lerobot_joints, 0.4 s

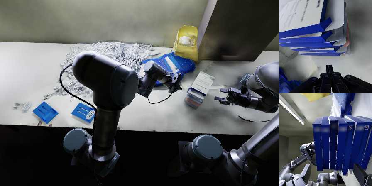R joints -130 -125 -106 -130 153 -91, 352 -459 116, 26 97 0, 0 0 -100, 88. L joints -118 -116 -118 -8 57 81, 404 -238 85, 6 -68 -73, -86 33 -38, 0. Camera -189 -13 939, 54 4 -84, 5 -100 -1
{"right_j1.pos": -130.1, "right_j2.pos": -125.4, "right_j3.pos": -105.8, "right_j4.pos": -130.5, "right_j5.pos": 153.4, "right_j6.pos": -91.5, "right_grip.pos": 100, "left_j1.pos": -118.1, "left_j2.pos": -116.4, "left_j3.pos": -117.6, "left_j4.pos": -7.8, "left_j5.pos": 57.0, "left_j6.pos": 80.9, "left_grip.pos": 0}

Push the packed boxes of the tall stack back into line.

{"right_j1.pos": -130.1, "right_j2.pos": -125.4, "right_j3.pos": -105.8, "right_j4.pos": -130.5, "right_j5.pos": 153.4, "right_j6.pos": -91.5, "right_grip.pos": 100, "left_j1.pos": -119.9, "left_j2.pos": -122.5, "left_j3.pos": -90.0, "left_j4.pos": -47.6, "left_j5.pos": 58.4, "left_j6.pos": 74.2, "left_grip.pos": 0}
